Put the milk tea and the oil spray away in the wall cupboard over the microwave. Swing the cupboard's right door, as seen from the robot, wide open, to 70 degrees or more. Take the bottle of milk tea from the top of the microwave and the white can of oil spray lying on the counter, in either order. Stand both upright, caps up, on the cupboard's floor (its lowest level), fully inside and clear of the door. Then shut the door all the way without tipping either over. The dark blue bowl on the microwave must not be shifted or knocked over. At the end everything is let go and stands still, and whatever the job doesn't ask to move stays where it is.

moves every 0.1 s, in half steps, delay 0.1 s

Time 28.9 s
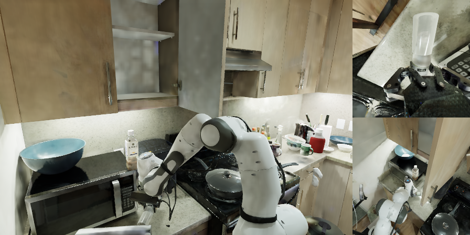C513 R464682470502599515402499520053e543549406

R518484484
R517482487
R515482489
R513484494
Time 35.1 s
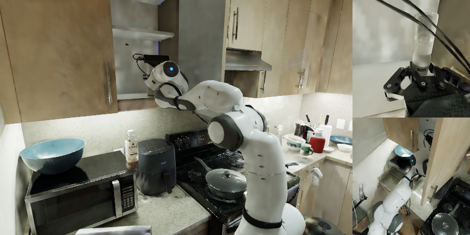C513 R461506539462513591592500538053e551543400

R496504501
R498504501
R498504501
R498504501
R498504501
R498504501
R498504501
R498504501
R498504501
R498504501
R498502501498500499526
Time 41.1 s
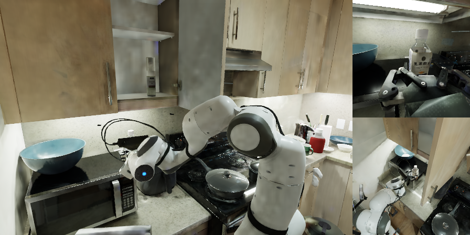C513 R440597486465511593594498535086e555537378

R488508514
R494506506499498502496
R494506502
R496506501499498502460
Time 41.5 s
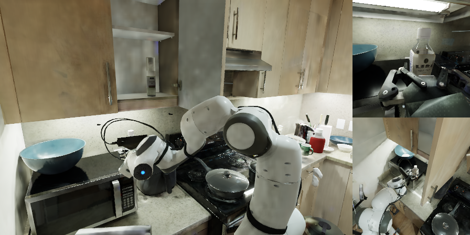C513 R438597488465510593594498535083e553538381

R496508501499500502460
R496508501499500502460
R496508499499500502460
R496506499499500502460
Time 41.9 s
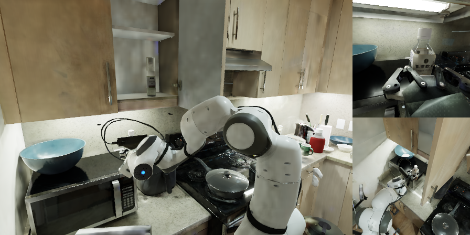C513 R438597489465510593593499535059e553538381

R498508499499500502460
R498506499498500501460
R498506499
R498506499
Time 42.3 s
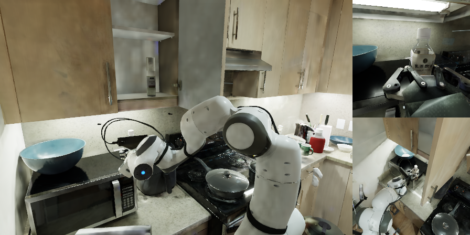C513 R438597489465510593593500536057e553538381

R498506499
R499506498
R503482491
R505458484
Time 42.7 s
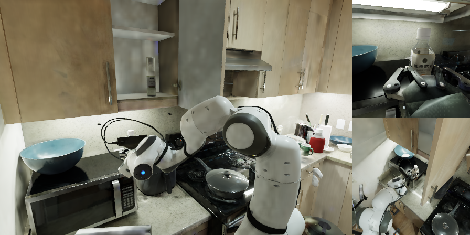C513 R438597489464510593593500536056e553538381

R512446471
R517436459
R522436464
R527440471
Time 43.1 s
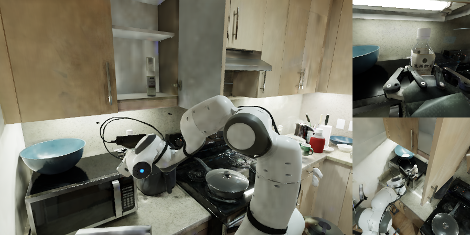C513 R437596487464512592593501536056e553537380

R530452480
R531462484
R529466487
R529466487
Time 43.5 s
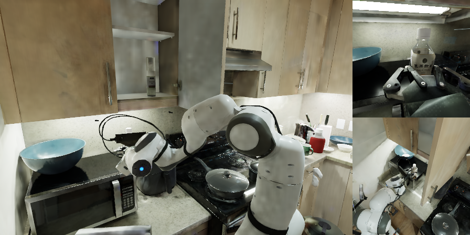C513 R436593485463512592593502537056e555537378

R528464487
R522466489
R515474493
R508486498
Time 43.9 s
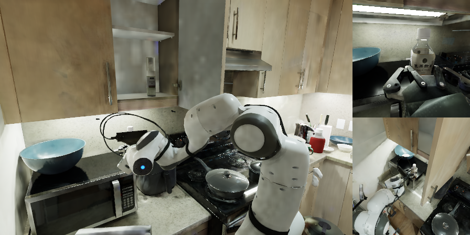C513 R439590484465511593593500536056e557536375

hold
R497506505
R494506506
R494506506
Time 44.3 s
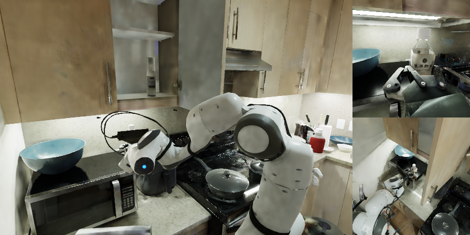C513 R441588483465510593594500535056e558536373

R491504505
R490504503
R490504503
R490504503
R490502503
R490500503
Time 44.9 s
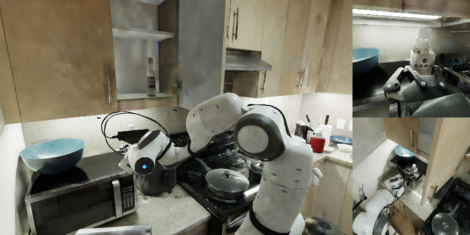C513 R441589483465511593594500535056e558536373

R493498504
R495498504
R497498503
hold
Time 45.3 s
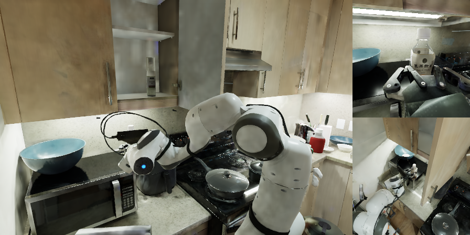C513 R440589483465511593593500536056e557536374

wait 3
R514476490
R527454479502502499490
R536400483502508499490
R544352487501512498490
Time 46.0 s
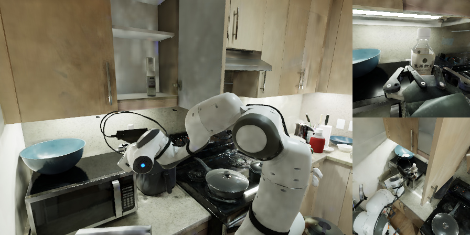C513 R440587484466511593594500535056e558536373

R543312495501512498490
R539296505502510499490
R536298514498506501490
R530308522494502502490
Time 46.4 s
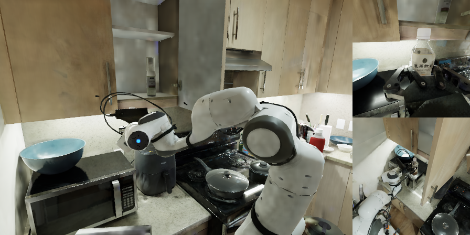C513 R444561484473512596596498528056e562535367

R524312530492496502490
R519314536493492504490
R510316547495486504490
R499320559499482504490
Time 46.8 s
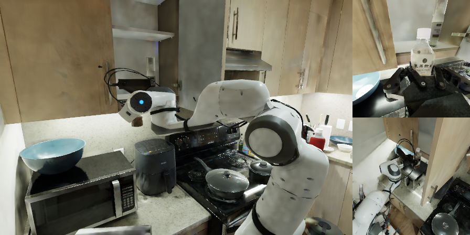C513 R448533488472516595596500528056e564535367

R478332580503474503490
R458344601505470503490
R435372629507470502490
R417394647509472503490
